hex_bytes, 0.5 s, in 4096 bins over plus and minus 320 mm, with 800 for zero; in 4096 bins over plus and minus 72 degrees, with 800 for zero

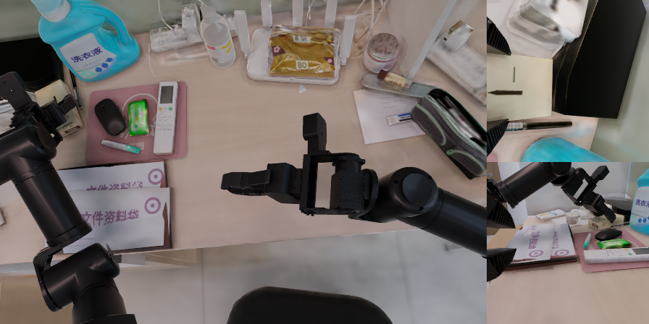R -124 725 182, -91 41 12, 40 91 -6, 23. L -612 857 443, -31 71 62, 89 0 45, 70. Camera 882, -13 95 30, 99 13 0

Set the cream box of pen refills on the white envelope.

800800800800800800BF28437FB7458037FF803738
